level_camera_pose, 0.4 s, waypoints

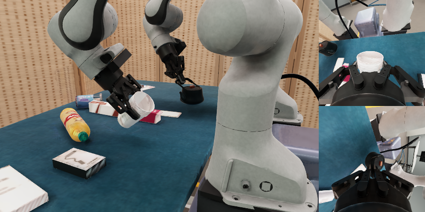R 88 192 976, 40 76 -51, 46 -65 -60, 6. L -59 222 686, 65 75 4, -26 27 -93, 71. Camera 325, 0 30 95, 100 1 0
R522548494540576449546435440006 L485555422565575504474527407071

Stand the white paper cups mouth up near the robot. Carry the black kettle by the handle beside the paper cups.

R517549469531577443536436433000 L491556409585548521511523403071
